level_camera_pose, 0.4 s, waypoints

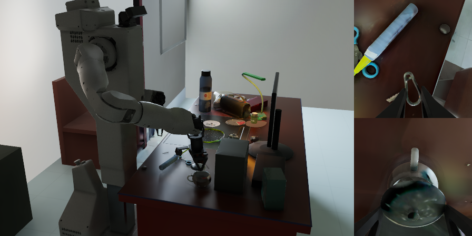R 105 799 1535, 11 99 1, -15 0 99, 73. L -97 778 1872, 2 77 -64, -99 -6 -10, 18. Camera 905, 0 34 94, 100 0 0
R526700634511599501485500599073 L476695718502577436401494490018

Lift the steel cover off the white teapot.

R519699632511599501491500600069 L485693705501574433400499496011
